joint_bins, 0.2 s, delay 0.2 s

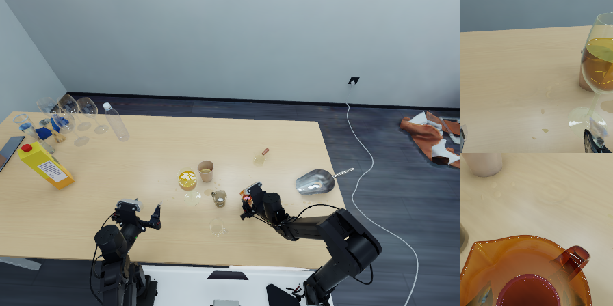R joints 33 94 28 36 -2 -2, 331 -78 45, 68 51 -53, 59 -81 -1, 50. L joints 17 6 9 -14 27 6, 237 295 158, 96 -16 -22, -16 -99 1, 86. Camera -86 -2 872, 62 1 -78, 3 -100 1

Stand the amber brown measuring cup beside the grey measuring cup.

129 137 126 140 129 130 114 128 128 128 128 128 128 251
